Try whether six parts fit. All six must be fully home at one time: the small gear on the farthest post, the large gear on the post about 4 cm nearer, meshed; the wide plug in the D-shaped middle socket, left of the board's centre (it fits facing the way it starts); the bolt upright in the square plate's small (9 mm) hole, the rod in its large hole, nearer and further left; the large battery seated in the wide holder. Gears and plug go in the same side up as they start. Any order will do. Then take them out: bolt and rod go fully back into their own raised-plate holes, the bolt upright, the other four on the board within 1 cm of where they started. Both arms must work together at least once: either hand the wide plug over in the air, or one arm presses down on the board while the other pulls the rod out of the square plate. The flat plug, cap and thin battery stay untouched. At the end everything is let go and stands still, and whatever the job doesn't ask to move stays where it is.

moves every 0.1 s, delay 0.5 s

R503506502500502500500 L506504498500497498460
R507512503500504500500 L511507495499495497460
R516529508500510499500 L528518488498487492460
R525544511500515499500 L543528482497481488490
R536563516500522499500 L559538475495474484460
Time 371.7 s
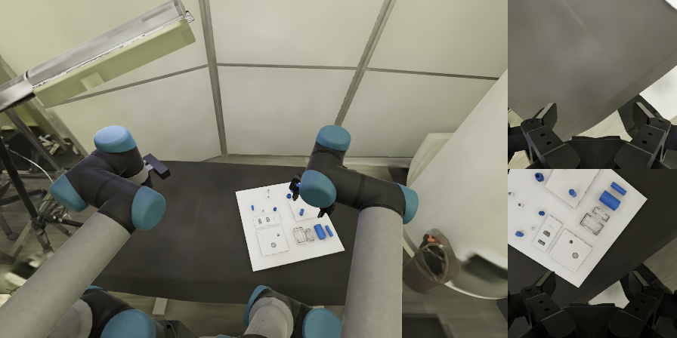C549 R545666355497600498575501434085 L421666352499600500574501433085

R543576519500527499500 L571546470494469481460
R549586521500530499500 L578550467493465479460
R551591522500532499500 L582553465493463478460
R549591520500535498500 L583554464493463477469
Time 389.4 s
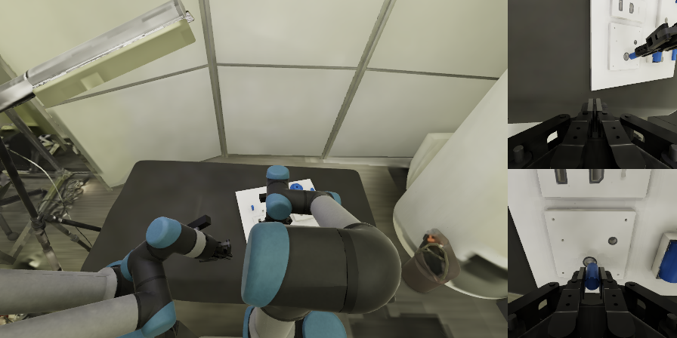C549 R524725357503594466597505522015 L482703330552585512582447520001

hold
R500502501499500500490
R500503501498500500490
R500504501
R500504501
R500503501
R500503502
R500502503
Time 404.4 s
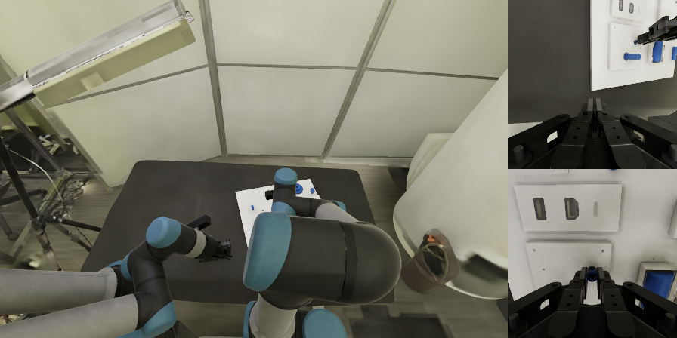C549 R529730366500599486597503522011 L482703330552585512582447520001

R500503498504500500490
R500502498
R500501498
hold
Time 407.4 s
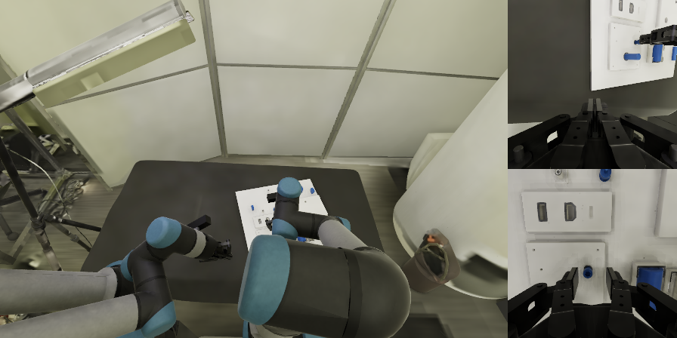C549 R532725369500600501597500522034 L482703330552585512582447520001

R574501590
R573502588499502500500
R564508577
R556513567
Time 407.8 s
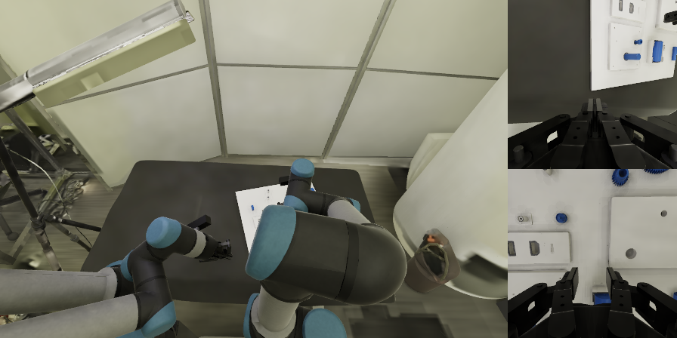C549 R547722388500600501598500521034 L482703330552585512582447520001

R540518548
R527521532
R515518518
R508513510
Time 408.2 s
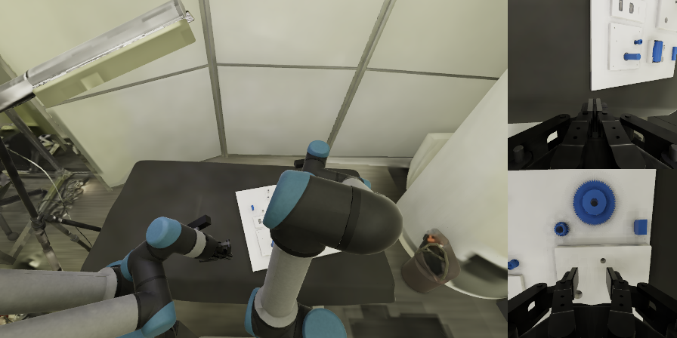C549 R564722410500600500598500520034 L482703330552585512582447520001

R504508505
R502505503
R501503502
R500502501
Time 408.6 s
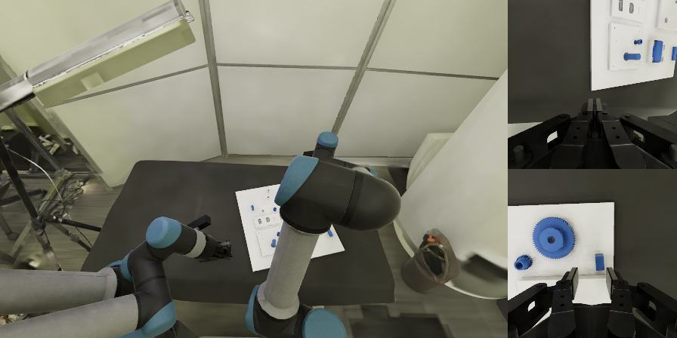C549 R573725421500600500598500519034 L482703330552585512582447520001

R500502501
hold
hold
hold
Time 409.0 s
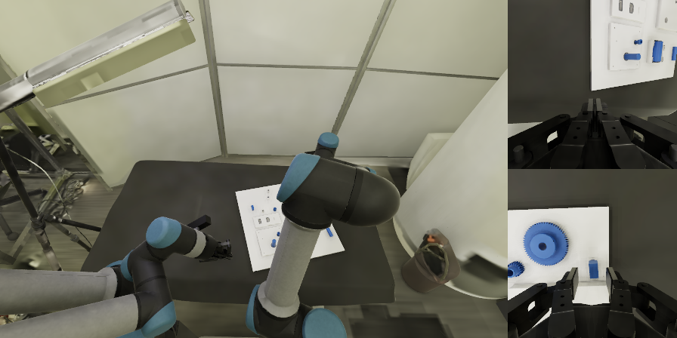C549 R574727422500600500598500519034 L482703330552585512582447520001

hold
hold
R500504500500496500500
R500510500500493500500
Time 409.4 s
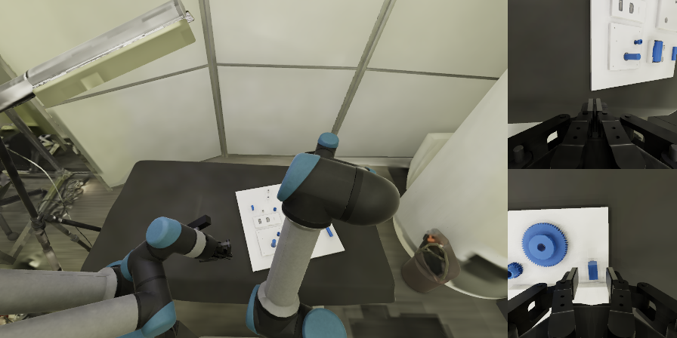C549 R574728422500600500598500519034 L482703330552585512582447520001

R500513500500492500500
R500515500500493500500
R500513499500495500500
R500509499
R499506499
R499504499
R499502498
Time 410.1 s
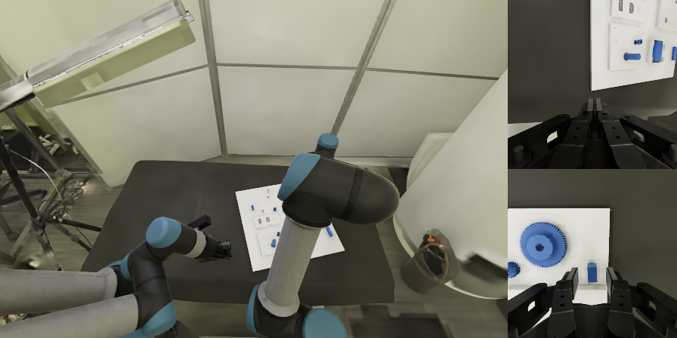C549 R574730423500600500597500524034 L482703330552585512582447520001

R499502498
R499501498
hold
hold
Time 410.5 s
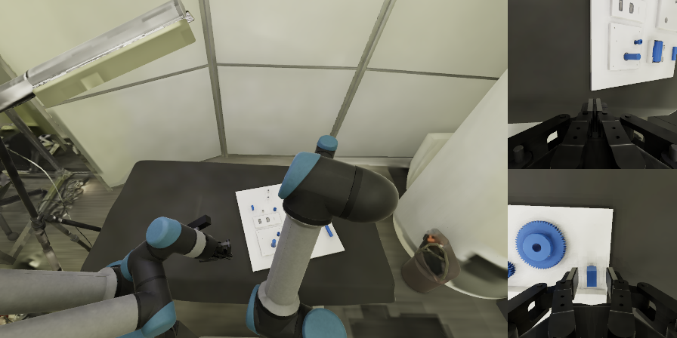C549 R574731423501600500597499526034 L482703330552585512582447520001

hold
hold
hold
R501499501
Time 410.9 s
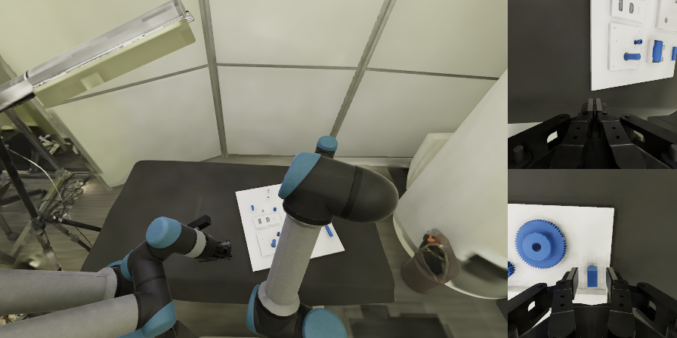C549 R574732422500600500596500526034 L482703330552585512582447520001

hold
R501499501500500500466
R501499501500500500466
R501499501500500500466
hold
R501500501500500500479
R501500500500500500489
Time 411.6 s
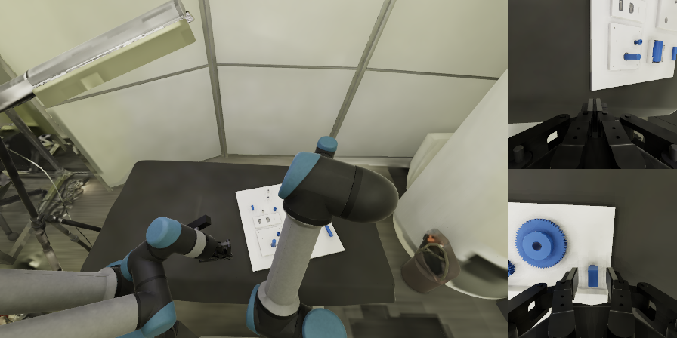C549 R574732422500600500596500526034 L482703330552585512582447520001

R501500500500500500489
R501501500500500500489
hold
hold
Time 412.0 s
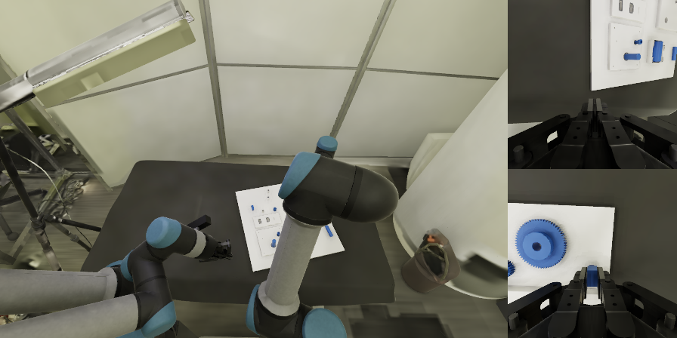C549 R574732423500600500596500527011 L482703330552585512582447520001

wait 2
R499493499
R498486498
R483480488500501498490
R468474479500501495490
R447479465499501492490
R429484454499501489490
R417490445498502488490
R410494440498502487490
R407496437499502486490
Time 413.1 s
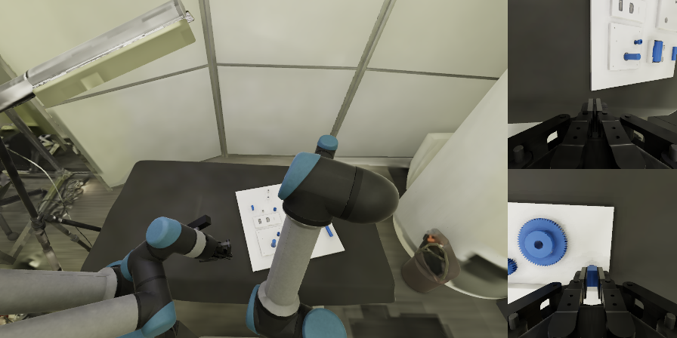C549 R573729421501600500597499526011 L482703330552585512582447520001

R406498436499502486490
R411498439499502486490
R416499442499502487490
R428502450499501489490
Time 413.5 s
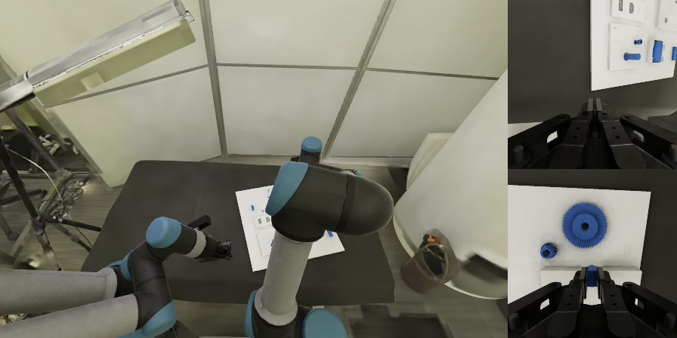C549 R556726410510599498596491525011 L482703330552585512582447520001

R438505457499501490490
R455509468499500493490
R468512477500500495490
R481510485
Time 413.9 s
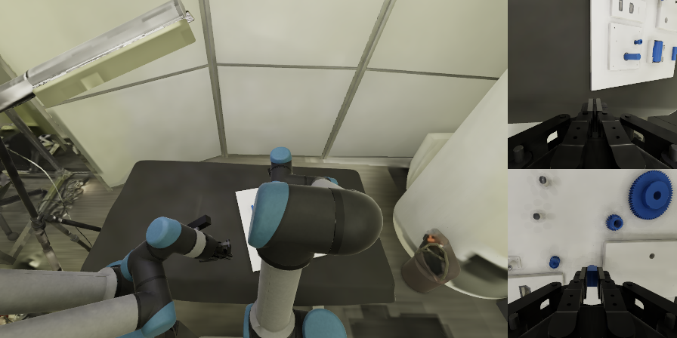C549 R535726395521598497595480523011 L482703330552585512582447520001

R489508491
R494505494
R496503496
R498502497
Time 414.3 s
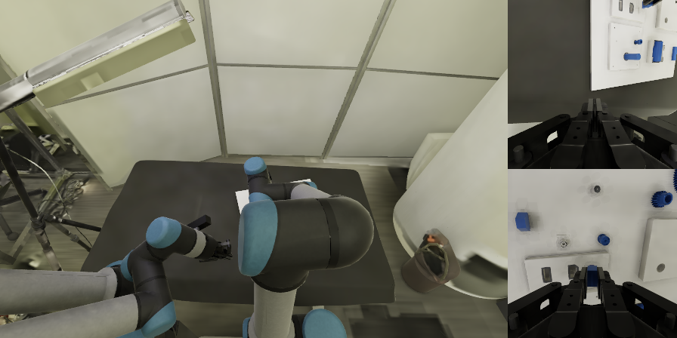C549 R521727386529596496594473523011 L482703330552585512582447520001

R498501498
R499501498
hold
hold
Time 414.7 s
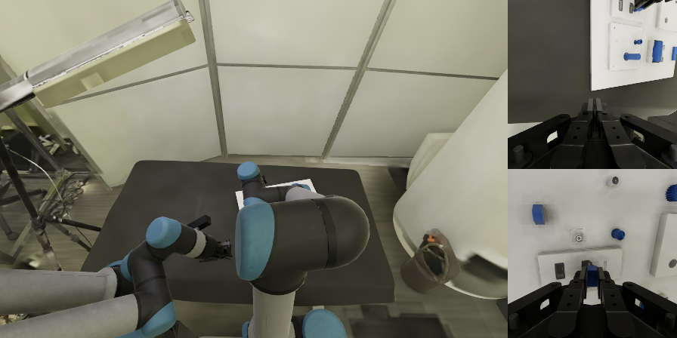C549 R519729384530595496593472523011 L482703330552585512582447520001

hold
hold
hold
hold
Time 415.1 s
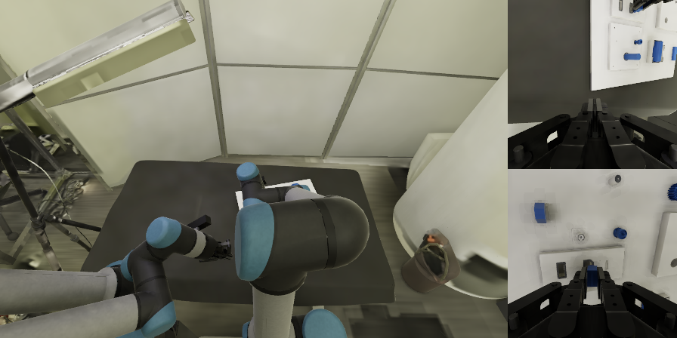C549 R519729384530595496593472523011 L482703330552585512582447520001

R500501501
R499502501501500501490
R499503501
R499503501
R500503500
R500503500
R500502501
R499502501
R498502502
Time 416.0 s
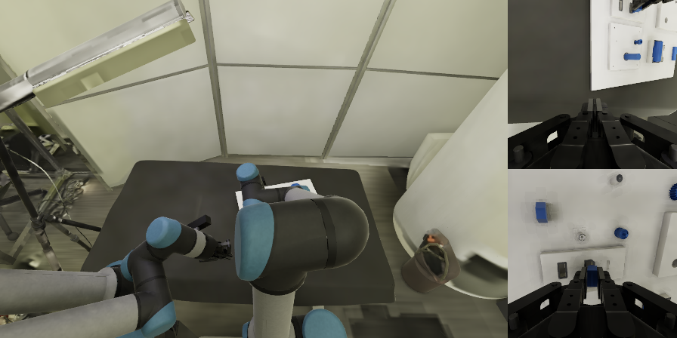C549 R518729384530595497593472523011 L482703330552585512582447520001

R498501502
R497501502
R497502502
R499502501501500504490
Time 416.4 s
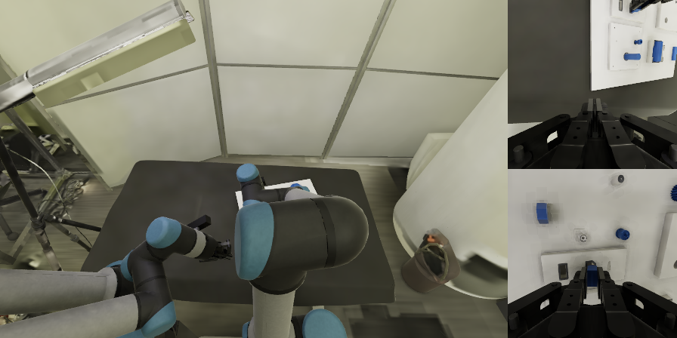C549 R518730384529596497593472523011 L482703330552585512582447520001

R500502501501500507490
R501502500502500511490
R503502500502500514490
R504501499503500516490
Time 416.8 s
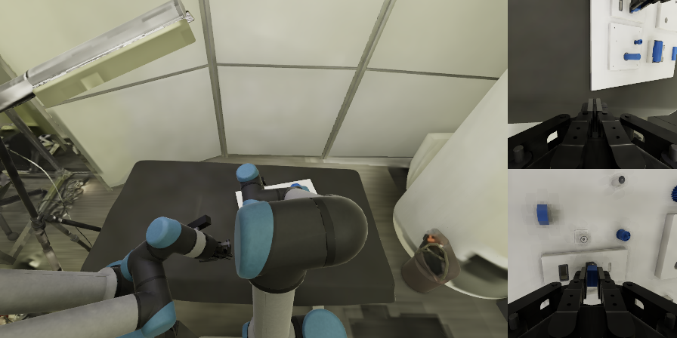C549 R518730384529596497593472523011 L482703330552585512582447520001

R504501499503500517490
R504501499503500517490
R504502499503500516490
R504502499502500514490
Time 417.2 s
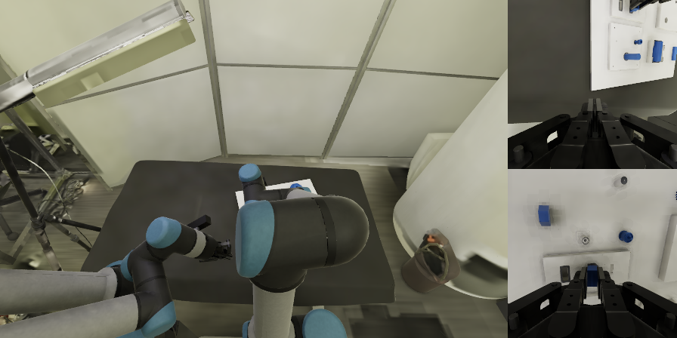C549 R518731384524597498595478523011 L482703330552585512582447520001

R503502499502500511490
R502503499501500508490
R502503499501500505490
R501502499
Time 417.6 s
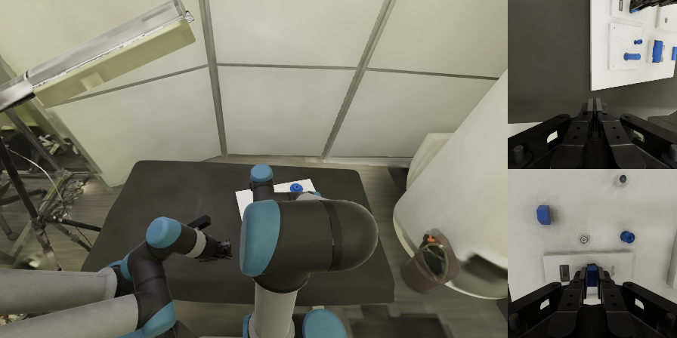C549 R519731384510600500597491522011 L482703330552585512582447520001

hold
hold
hold
hold
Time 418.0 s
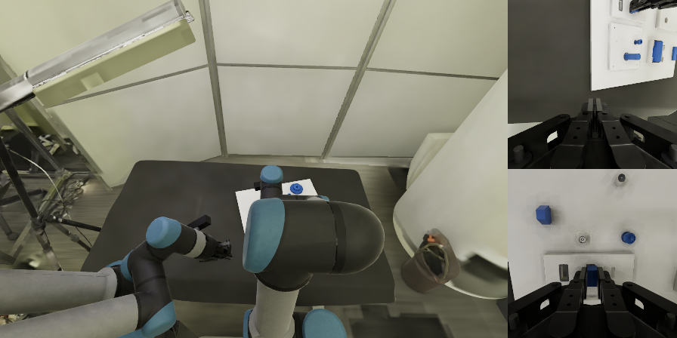C549 R519732384501600501597499522011 L482703330552585512582447520001

R501501499500500500521
R501501499500500500521
R501501499500500500521
R501501499500500500521
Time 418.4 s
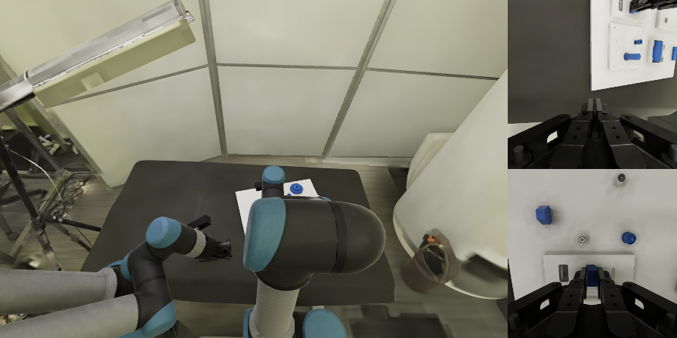C549 R519732384500600501597500522011 L482703330552585512582447520001

R501500500499500500513
hold
hold
hold
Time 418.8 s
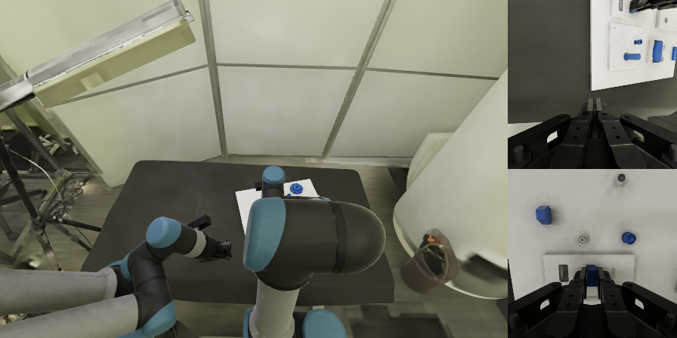C549 R519732384500600502597500522019 L482703330552585512582447520001

hold
hold
hold
hold
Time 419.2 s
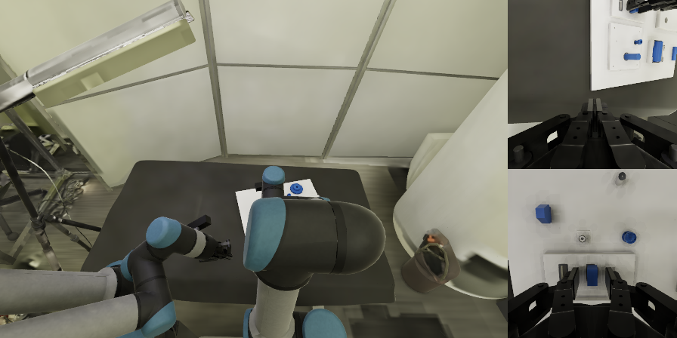C549 R519733384500600501597500523032 L482703330552585512582447520001

R500493500
R500487500
R512482514501500500521
R524479528501500500521
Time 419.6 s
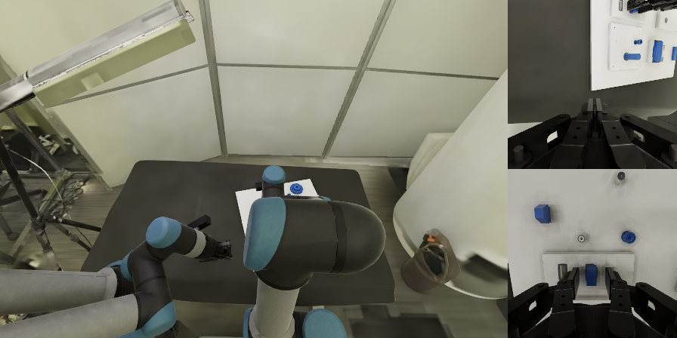C549 R520732384500600501597500522032 L482703330552585512582447520001

R541483548500500500521
R555488563500500500521
R564493573500500500509
R569497579
R570499579
R569500578499500500500
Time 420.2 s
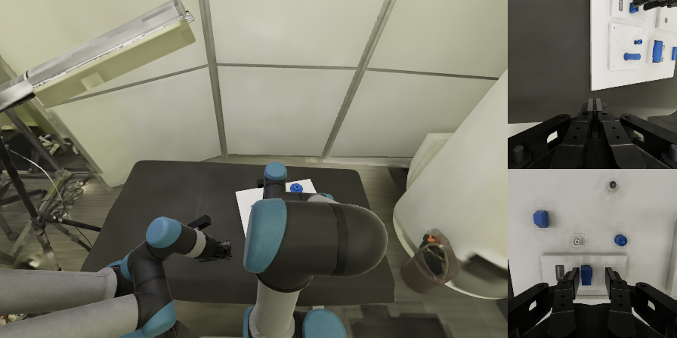C549 R523728388500600501597500522044 L482703330552585512582447520001

R562503569
R554505561
R540509545
R528512531
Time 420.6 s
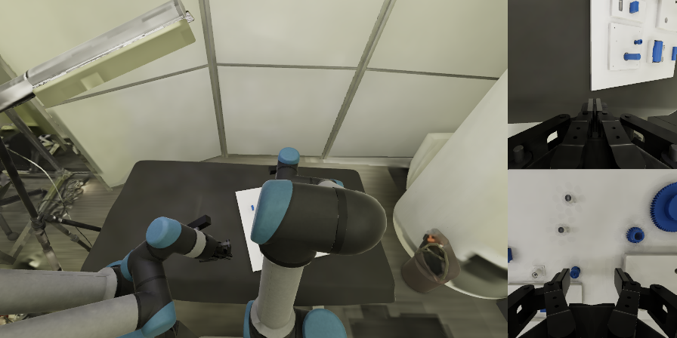C549 R538727406500600501597500522053 L482703330552585512582447520001

R517510518
R509508510
R505505505
R502503502
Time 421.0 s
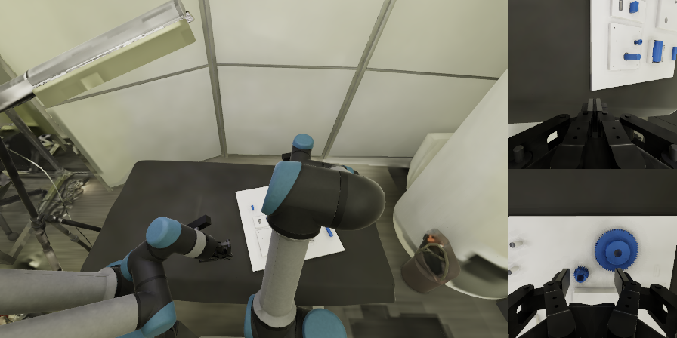C549 R552727423500600500597500522053 L482703330552585512582447520001

R501501501
hold
hold
hold
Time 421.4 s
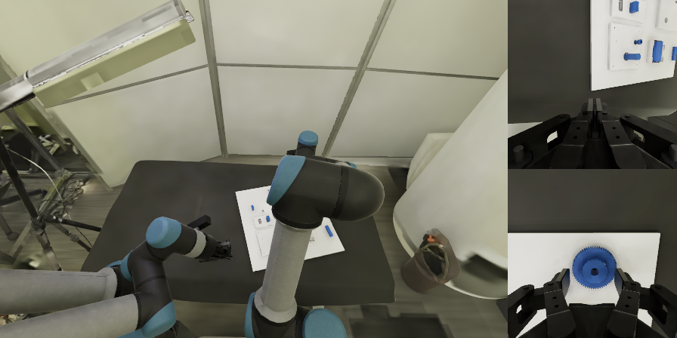C549 R556730427500600500597500522053 L482703330552585512582447520001

R500503501
R500506501
R500508501
R500509500
R500507500
R500505499
R499504498
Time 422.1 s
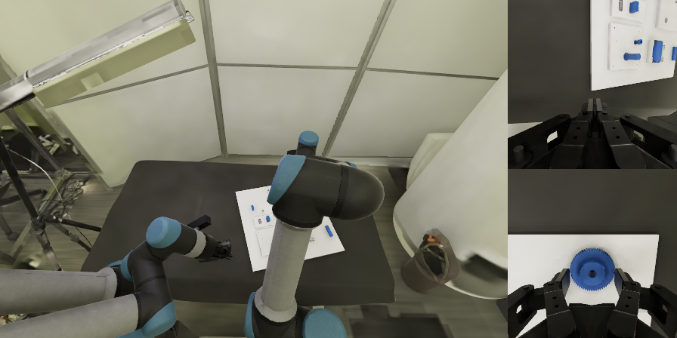C549 R556730427500600500597500522053 L482703330552585512582447520001

R499503498
R499502498
R499501498
hold
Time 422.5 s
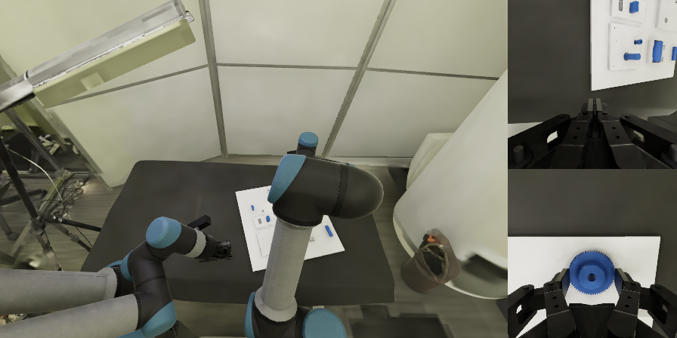C549 R556732428500600500597500522053 L482703330552585512582447520001

hold
hold
hold
hold
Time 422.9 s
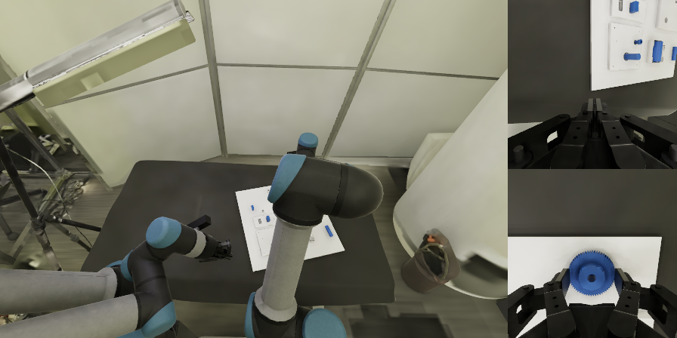C549 R556732428500600500597500522053 L482703330552585512582447520001

R500499501500500500460
R500499501500500500460
R500499501500500500460
hold
R500499501501500500460
R500500501501500500469
R500500501501500500469
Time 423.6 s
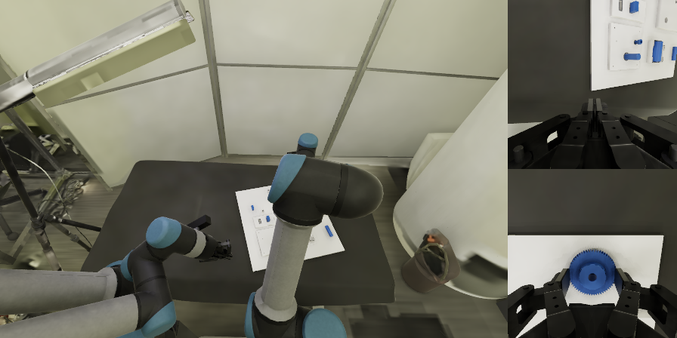C549 R556733427500600499597500522053 L482703330552585512582447520001

R500500500500500500469
hold
hold
hold
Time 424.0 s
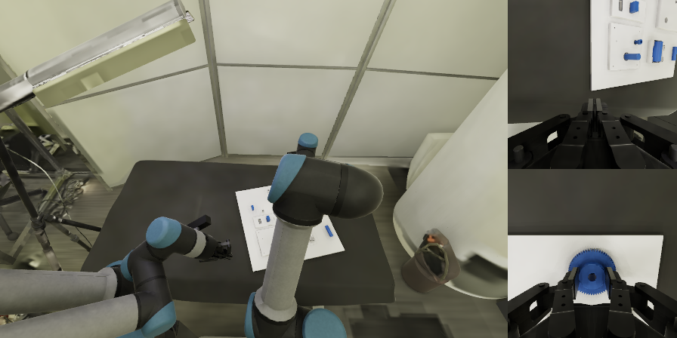C549 R556733427500600500597500522031 L482703330552585512582447520001

hold
R500493500
R499486499
R487476494
R474468490
R451472481
R431479472
R420488467
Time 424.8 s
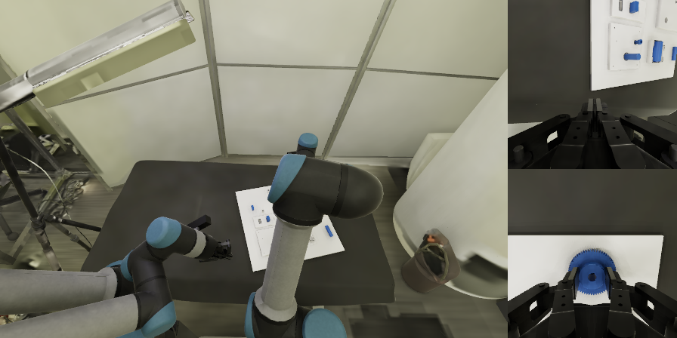C549 R556732427500600499597500522031 L482703330552585512582447520001

R415494464
R423500467
R432504471
R450508479
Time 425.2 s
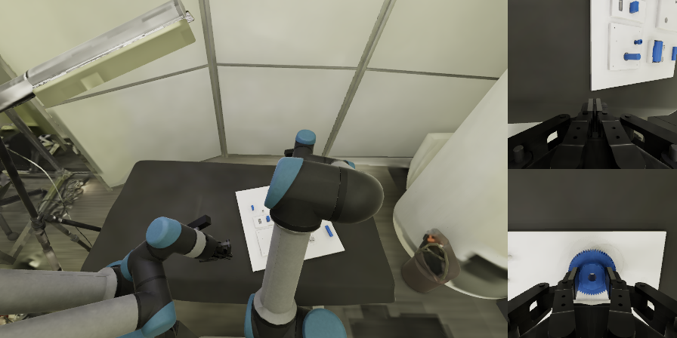C549 R549726424500600500597500522031 L482703330552585512582447520001

R465511485
R479509491
R488507495
R494505497
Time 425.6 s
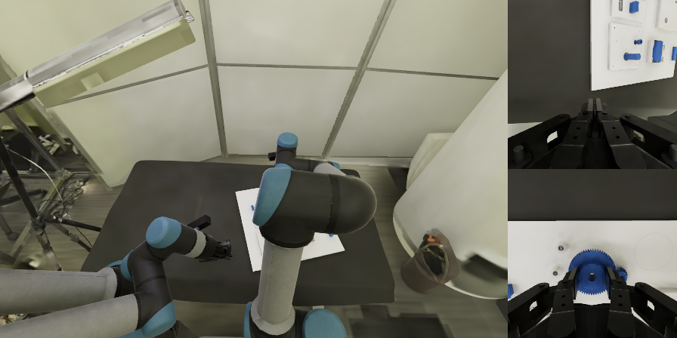C549 R529725416500600499597500522031 L482703330552585512582447520001

R497503499
R498503499
R498502499
R499502499
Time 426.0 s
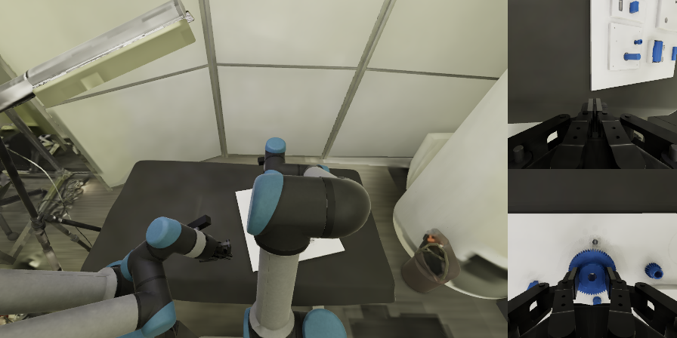C549 R522726412500600500597500522031 L482703330552585512582447520001

R499502499
hold
hold
hold
hold
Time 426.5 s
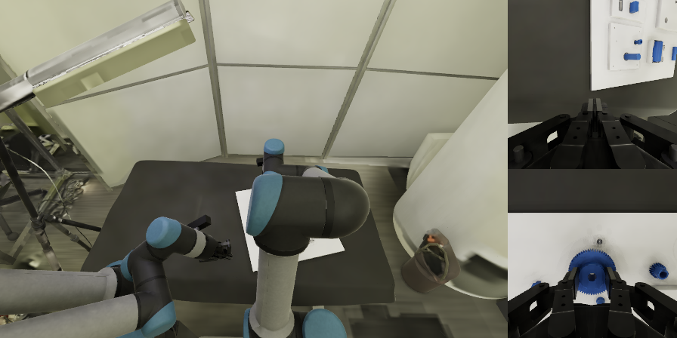C549 R521727412500600500597500522031 L482703330552585512582447520001

hold
R500500501
R500501501
R500502501
